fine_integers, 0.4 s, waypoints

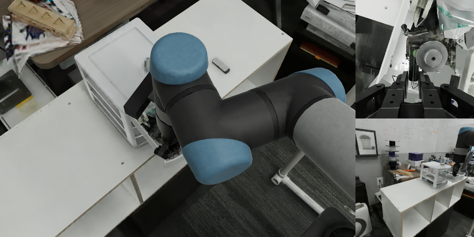R 517 -38 137, 0 0 -100, 32 -95 0, 14. Camera 316 141 785, 34 -30 -89, -65 -76 1
51684,-3820,13715,-30988,-5069,61,1389

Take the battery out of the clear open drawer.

52211,-4007,19066,-31225,-3337,3,0
